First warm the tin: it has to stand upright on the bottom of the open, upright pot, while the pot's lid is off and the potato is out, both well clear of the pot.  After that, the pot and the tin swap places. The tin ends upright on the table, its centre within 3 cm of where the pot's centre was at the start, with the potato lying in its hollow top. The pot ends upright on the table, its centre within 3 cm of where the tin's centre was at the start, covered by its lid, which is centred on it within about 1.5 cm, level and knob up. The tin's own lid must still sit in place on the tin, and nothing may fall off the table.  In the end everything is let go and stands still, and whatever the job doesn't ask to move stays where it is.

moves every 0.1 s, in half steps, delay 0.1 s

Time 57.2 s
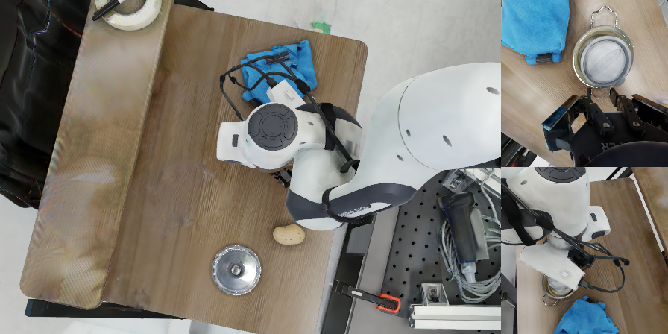C583 R506789288500600500566500425037e578635271

R511498498
R510498500
R510498500
R506498499
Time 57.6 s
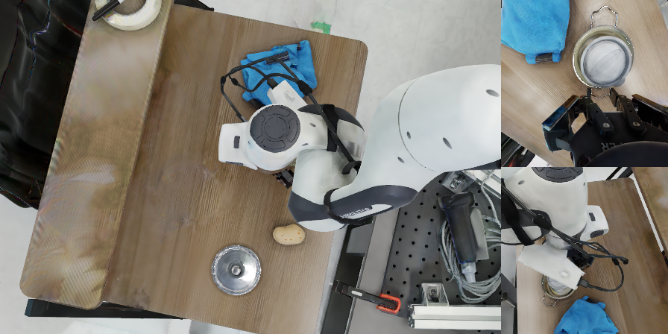C583 R507789288500600500567500426037e578635271

R504496499
hold
hold
R496496499
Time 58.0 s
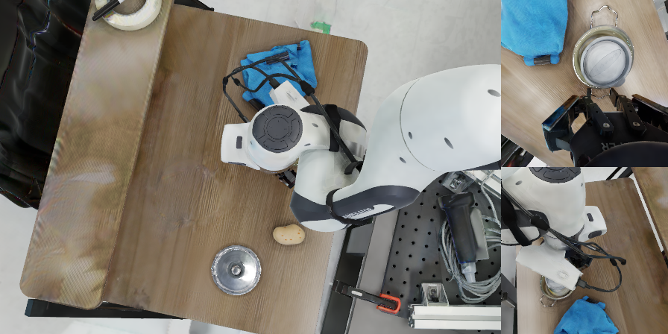C583 R508789288501600500567500426037e579635271

R496496501
R496496501
R496496501
R496496501
R496498499
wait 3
R498500500498500500525
